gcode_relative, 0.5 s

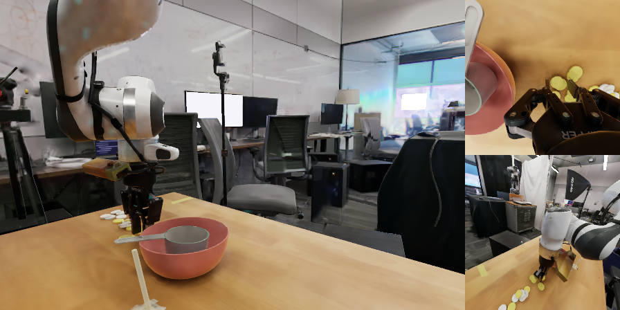R 532 226 24, -3 0 -100, -11 99 0, 40. Camera 260 -366 285, 69 71 -14, 72 -69 -2

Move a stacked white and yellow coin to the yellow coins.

G91 G1 X-0.6 Y55.9 Z22.4 A-0.1 B1.5 C-3.5 S39.3
